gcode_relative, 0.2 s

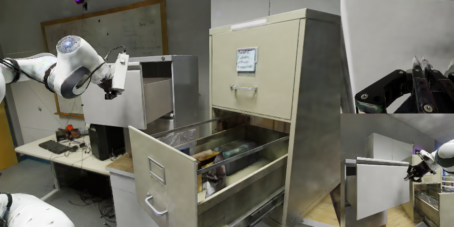R 461 132 531, 79 33 -52, -49 -17 -86, 0. Camera -176 -545 642, 81 53 -24, 53 -84 -5

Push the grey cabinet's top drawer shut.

G91 G1 X12.7 Y1.1 Z0.7 A0.0 B0.0 C0.0 S0.2
